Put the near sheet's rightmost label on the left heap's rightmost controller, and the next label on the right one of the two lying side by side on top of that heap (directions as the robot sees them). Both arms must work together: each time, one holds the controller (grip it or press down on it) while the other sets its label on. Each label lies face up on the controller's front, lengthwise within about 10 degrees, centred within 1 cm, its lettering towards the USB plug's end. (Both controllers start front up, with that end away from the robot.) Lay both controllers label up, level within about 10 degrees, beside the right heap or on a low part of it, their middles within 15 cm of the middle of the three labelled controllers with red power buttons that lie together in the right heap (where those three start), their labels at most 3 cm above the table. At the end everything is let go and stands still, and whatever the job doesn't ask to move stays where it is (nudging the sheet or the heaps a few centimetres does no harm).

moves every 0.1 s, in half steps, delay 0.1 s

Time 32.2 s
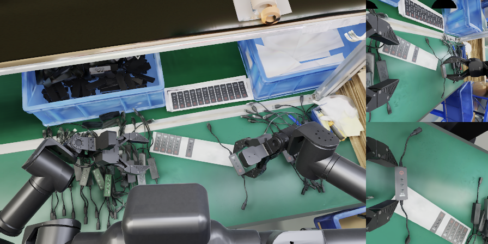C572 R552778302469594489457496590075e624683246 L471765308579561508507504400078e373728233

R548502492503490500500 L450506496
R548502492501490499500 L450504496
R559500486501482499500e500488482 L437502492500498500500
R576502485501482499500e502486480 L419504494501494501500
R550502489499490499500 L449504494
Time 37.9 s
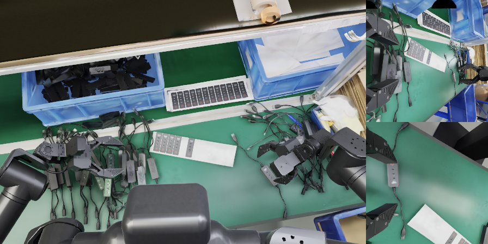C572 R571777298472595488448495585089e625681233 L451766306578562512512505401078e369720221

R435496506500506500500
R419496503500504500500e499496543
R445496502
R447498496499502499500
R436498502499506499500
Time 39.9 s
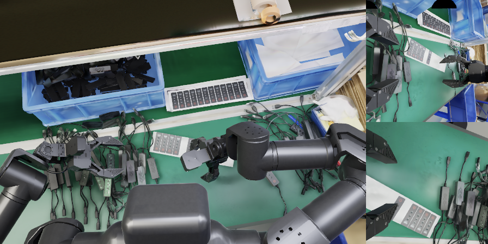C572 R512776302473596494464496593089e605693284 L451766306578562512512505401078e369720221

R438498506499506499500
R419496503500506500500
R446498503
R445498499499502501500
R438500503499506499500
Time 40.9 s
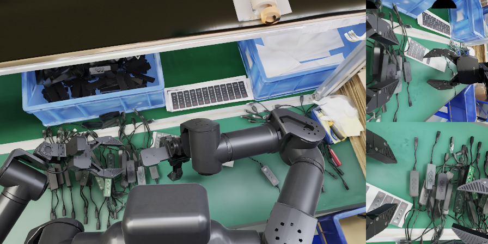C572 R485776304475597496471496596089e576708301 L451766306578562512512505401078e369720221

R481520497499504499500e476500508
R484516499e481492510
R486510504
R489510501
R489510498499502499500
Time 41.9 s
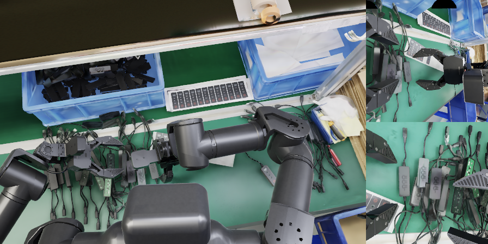C572 R479783303476597497474497597089e569709303 L451766306578562512512505401078e369720221

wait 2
R497510497
R496518496
R497520495500500503500
R498518496
R503518497e503484505
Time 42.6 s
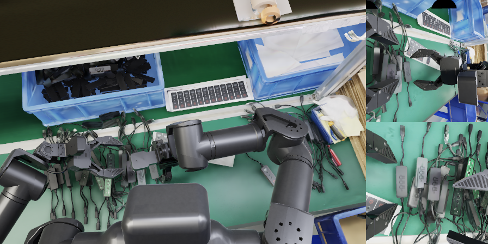C572 R478786303474597497474496597089e569710302 L451766306578562512512505401078e369720221

R500516497e499478510
R502514504
R500510500
R500506497
Re502492504
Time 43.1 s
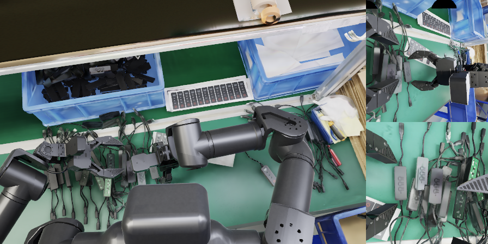C572 R478789302474597497474497597089e569708303 L451766306578562512512505401078e369720221

Re502490504
hold
hold
hold
hold
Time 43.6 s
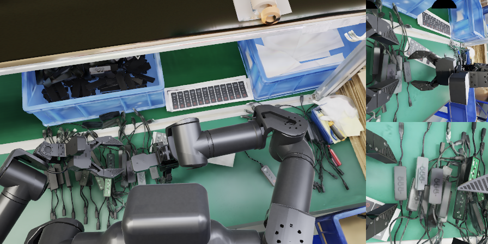C572 R478789302474597497474496597089e569707304 L451766306578562512512505401078e369720221

hold
R500500500500498500494
R499500501500498500494
R500500503500500500488
R500500500500500500488
R500500500500500500488
R500500500500500500488
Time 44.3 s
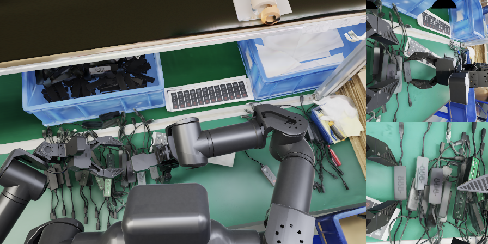C572 R477789302474597497474496596077e569706304 L451766306578562512512505401078e369720221

R500500500500500500488
R500500500500500500494
R500500500500500500494
R514496494500500500494
R526492489500500500504
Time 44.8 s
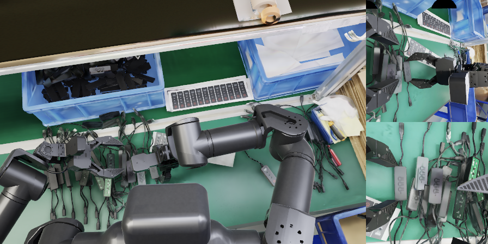C572 R478789302474597497474496596075e569706304 L451766306578562512512505401078e369720221

R537494485
R539496484
R539494487e538470497 L528504511500506500500
R538490491e537462498 L555508523500510500500
R534486504 L561508522500510500500
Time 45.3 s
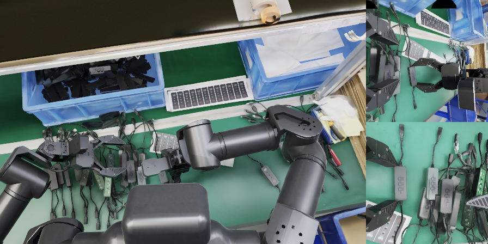C572 R486788298474597496474497596075e577704302 L455766307578562511509505401078e369721224

R536482505500502500500 L562508524501510501500
R537476504499506501500 L567510528501512501500
R536474508500508503500 L564506525501512499500
R539476511500508503500 L564506525501510499500
R542476513499510501500e548464479 L565510526500510500500
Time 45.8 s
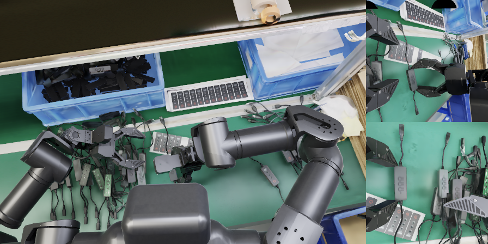C572 R495783299473596497478497597075e587698299 L470768313579561504500506400078e375729240

R540478515499510501500e544464481 L562508524500512500500
R545484522500510503500 L562508524501512501500
R551492521499510501500 L566512525501510501500
R549496520499510501500 L562512521500510500500
R548498522499510501500 L560518514500512500500
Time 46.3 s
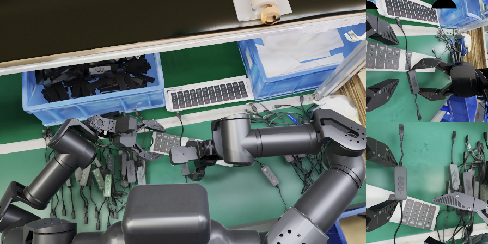C572 R506780303471596497486499599075e599691292 L487770319579561497491507401078e386738253

R551500521499510501500 L560522511500512500500
R546500520499510501500 L560524505500510500500
R528498511499506501500 L534516504
R522498509501506501500 L525516499500506500500
R522498512 L524518500
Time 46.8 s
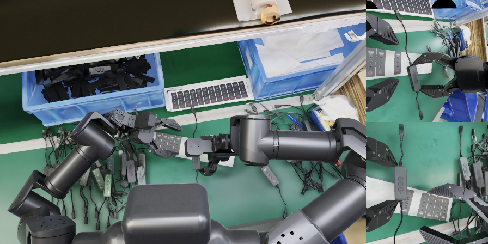C572 R516779307470595498493500600075e607688284 L499775321579561491483507402078e396741261

R523500510500504500500 L527518494501506501500
R519500509499504501500 L521514497
R516500509 L517512499500504500500
R515500508500504500500 L514512499
R510500507 L511510499
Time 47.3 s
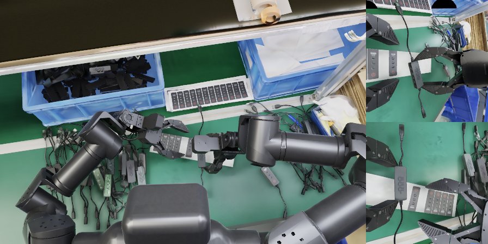C572 R520779309469595499496500600075e611687280 L504778320578561488479507402078e400743264

R512498508 L513510498501502501500
R512498508500504500500 L513510498
R510500507 L510508498500504500500
R504500504 L504504501
hold
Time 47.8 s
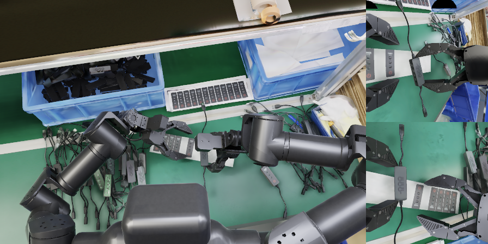C572 R523779310469595499498500600075e612687278 L507780320578561486477507403078e402743264

hold
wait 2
L503512497500498500500
L507520495
L507524493
L505518494501498501500
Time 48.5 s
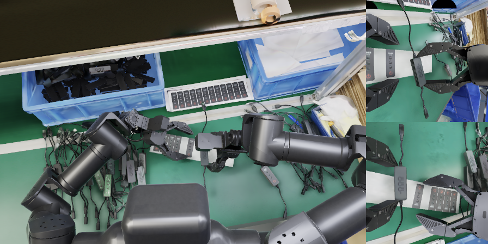C572 R523779310469595499498500600075e612687278 L508782319578561487478507403078e403744264

L503518497
L504516496
L504516498500498500500
L505516497
L503510497
